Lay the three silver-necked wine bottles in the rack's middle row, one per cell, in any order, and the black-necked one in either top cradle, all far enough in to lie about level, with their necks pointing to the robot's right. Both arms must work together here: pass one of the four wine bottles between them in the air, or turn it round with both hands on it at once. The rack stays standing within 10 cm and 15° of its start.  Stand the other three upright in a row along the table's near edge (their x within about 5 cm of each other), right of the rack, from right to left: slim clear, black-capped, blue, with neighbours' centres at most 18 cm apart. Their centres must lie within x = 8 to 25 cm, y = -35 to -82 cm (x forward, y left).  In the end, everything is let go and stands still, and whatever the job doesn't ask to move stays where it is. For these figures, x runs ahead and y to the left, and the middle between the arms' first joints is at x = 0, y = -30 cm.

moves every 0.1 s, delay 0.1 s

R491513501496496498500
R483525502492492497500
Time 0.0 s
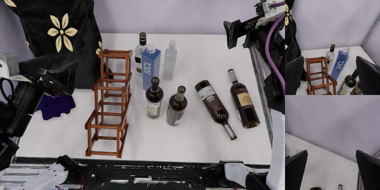C562 R564612369471497596593474527085 L448613337535484592590479462084

R478533503489489496500
R471539503488487496500
R468541504487486496500
R467542504487486496500
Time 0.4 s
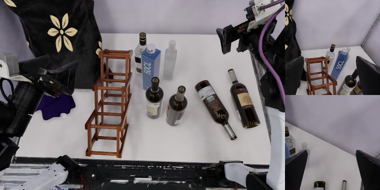C562 R559622370462508592589476538085 L448613337535484592590479463084

R468541504487486496500
R468541504488486497500
R468540503488486497500
R467541503488486497500
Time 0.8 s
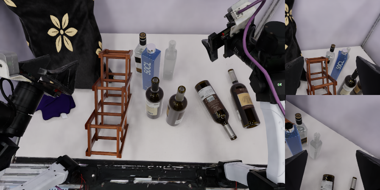C562 R550634372452521585583480552085 L448613337535484592590479462084

R467540503488485497500
R468539502489486497500
R468540502489486497500
R467540501489486498500
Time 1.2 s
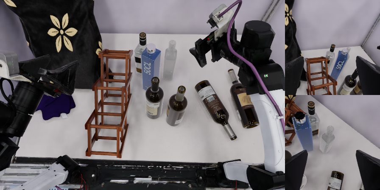C562 R543644374445531577577484562085 L448613337535484592590479463084

R468538500489486498500
R467539501489486498500
R467539501489486498500
R467539500489486498500
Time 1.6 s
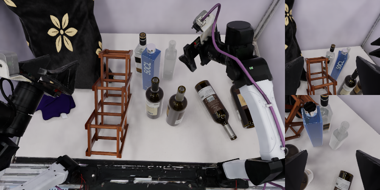C562 R535656375438541567570490571085 L448613337535484592590479463084

R468536501491487499500
R471531501492488499500
R474524501494490500500
R477517502496491500500
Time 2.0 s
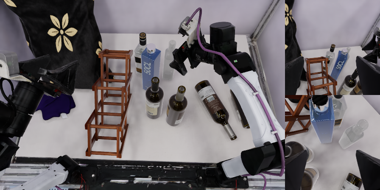C562 R528668377433549556563497578085 L448613337535484592590479463084

R482510501498492501500
R483505501500494501500
R485502502500495501500
R484501502501496502500
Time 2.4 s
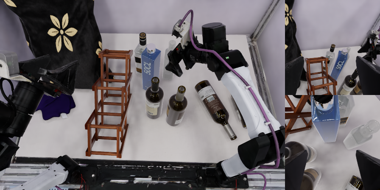C562 R525673378431552551560501580085 L448613337535484592590479463084

R485501504501496502500
R486500505501497502500
R486500505501497502500
R486500505501497501500
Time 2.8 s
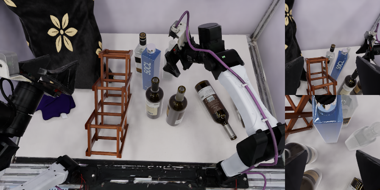C562 R523676378431553549558502581085 L448613337535484592590479463084

R488497504501498502500
R490493503502498502500
R492490502503499502500
R492488502503499502500
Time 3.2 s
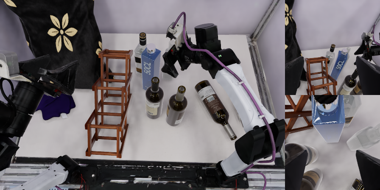C562 R521678379431555547558503582085 L448613337535484592590479463084

R492488502503499502500
R492488502503499502500
R494490502503499502500
R496494502
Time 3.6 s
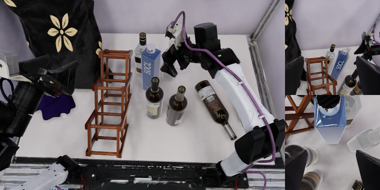C562 R520676379430554547557502582085 L448613337535485592590479463084

R498498502
hold
hold
hold
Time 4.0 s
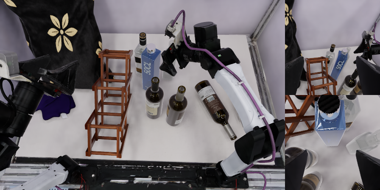C562 R519676380429552548557502582085 L448613337535485592590479463084

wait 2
R490502509502500501500
R480505518503500502500
R473511523503500501500
R473515523
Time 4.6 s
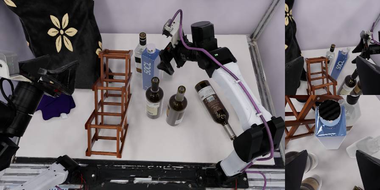C562 R514677383428551547555501583085 L448613337535485592590479463084

R482511517
R487507515502502500500
R489503513502503501500
R489503513502502501500
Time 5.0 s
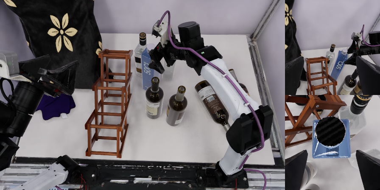C562 R509682387428551547555502583085 L448613337535485592590479463084

R491505510
R493506508
R495505506
R495504505501501499500
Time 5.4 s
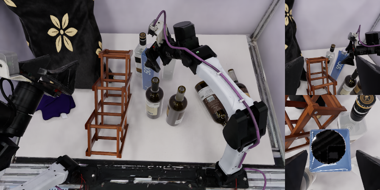C562 R505684389428551547555502583085 L448613337535485592590479463084

R495504505
R495505505
R496506505500501499500
R498504503
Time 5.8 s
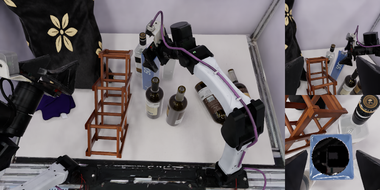C562 R503685390428551547555501584085 L448613337535485592590479463084

R500502502500500499500
R502501501
R502500501
R502501501
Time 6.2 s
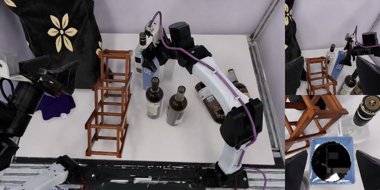C562 R502686390428551546555502584085 L448613337535485592590479463084

R502501501
R502501501
R502502500
R502503500500500499460
R502503500500500499460
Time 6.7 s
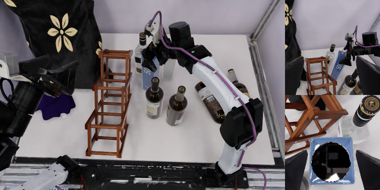C562 R502685390427551546555501584080 L448613337535485592590479463084

R502502500500500499460
R502502500499500499460
R502502500499500499460
R502502500499500499460
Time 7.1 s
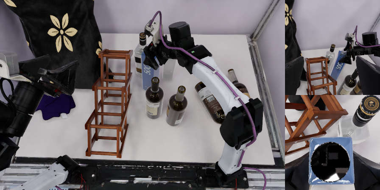C562 R502685390428551547555501584060 L448613337535485592590479463084

R502502500
R502502499
R502502499
R502502499
R502502499
R501502499
R501502499
R501502499
R501502499
R501502499
R500502499
R501502499
R500502499
R500486498503500502490
R499469496506499503490
R499450494510499506490
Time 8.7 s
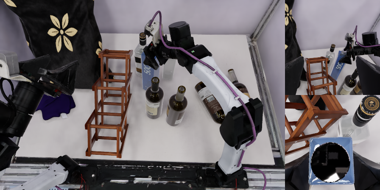C562 R502685390428551546554501584060 L448613337535485592590479463084

R498431493514499508490
R507417491516502509490
R505418494517502510490
R502419497519501512490
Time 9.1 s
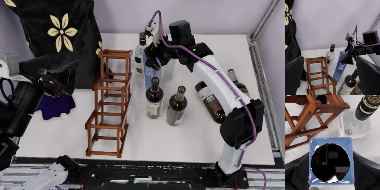C562 R504685388430556544555503584060 L448613337535485592590479463084

R498422499520500513490
R496425501520500513490
R495427502520500513490
R495427502520500513490
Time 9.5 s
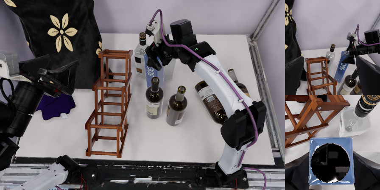C562 R505683386431557544555502583060 L448613337535485592590479463084

R496428503520500513490
R506422499520503512490
R519434498517506509490
R531451497512509505490
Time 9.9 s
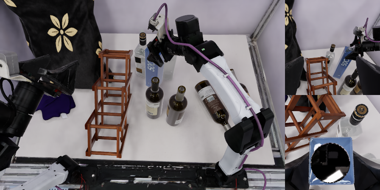C562 R507666384428546551556496583060 L448613337535485592590479463084

R540471499508511501490
R532491505503510499490
R533503505501511497490
R533509503500511497490
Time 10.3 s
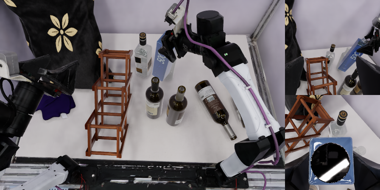C562 R517654380431540561563491577060 L448613337535485592590479463084

R539508501500513496490
R532507503501511497490
R533501501503512498490
R533501500504511499490
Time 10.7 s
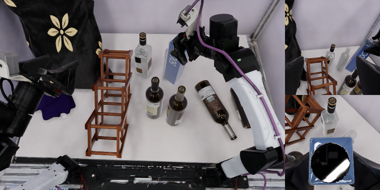C562 R529652376440542568571489570060 L448613337535485592590479463084

R537503498503513498490
R530505503502511498490
R529505500502512499490
R528508496501512500490
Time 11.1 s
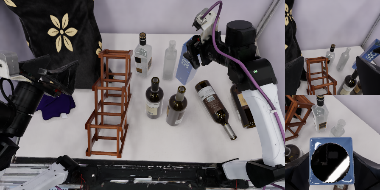C562 R538649371446540574577487563060 L448613337535485592590479463084

R532511491500514500490
R526509497500512500490
R523510493500512501490
R520513491500512503490
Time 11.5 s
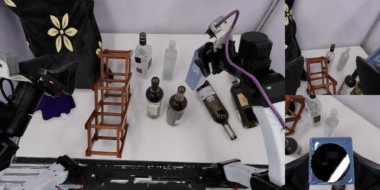C562 R547647363454539579583487555060 L448613337535485592590479463084

R522520486498513504490
R518517494498512503490
R516517493498512504490
R514521493498512504490
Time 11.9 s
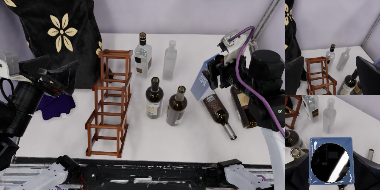C562 R552648352460538583588490547060 L448613337535485592590479463084

R515530489496513505490
R512525496497511504490
R513526496497512504490
R513528498498513504490
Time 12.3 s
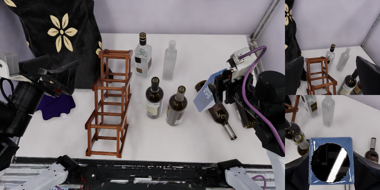C562 R556652341465537586592494540060 L448613337535485592590479463084

R515536496497514504490
R515541498498514504490
R513542502499513504490
R506541513500510503490
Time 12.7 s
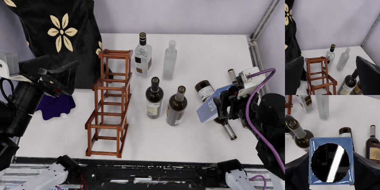C562 R562660332473536589596498529060 L448613337535485592590479463084

R502536523502507502490
R498526530503505502490
R497518532504504502490
R497509529504504501490
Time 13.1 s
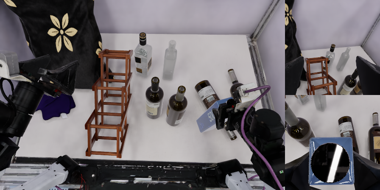C562 R563673329477539589597500525060 L448613337535485592590479463084

R497506527503503501490
R498508525501503500490
R498512523499503499490
R498515521497503499490
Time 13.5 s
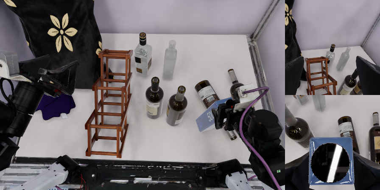C562 R563674330477538590597501524060 L448613337535485592590479463084

R498517520496503499490
R498520518494502498490
R498525517492502498490
R499527516491502498490
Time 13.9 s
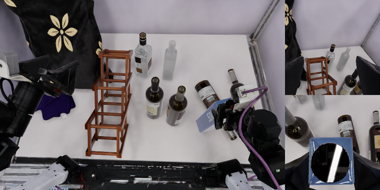C562 R564675330478539589597501524060 L448613337535485592590479463084

R498528516491502497490
R498527516491502498490
R498526516491502498490
R498526516491502498490
